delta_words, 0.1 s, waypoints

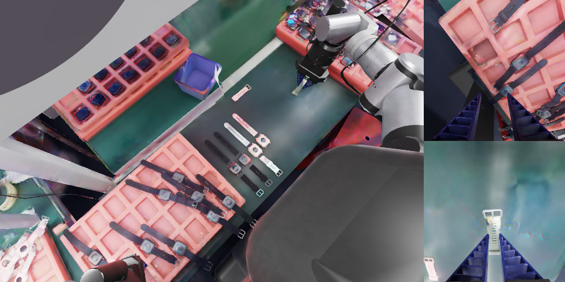R 355 812 522, -2 100 1, 78 2 -63, 18. L -171 696 -126, 0 100 -1, -27 1 96, 44. Camera 862, 0 94 33, 100 0 0

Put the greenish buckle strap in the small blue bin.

R left 31 up 17 near 2 tipaway 1 ccw 8 tipleft 2 close 18 L right 0 tipaway 0 close 1
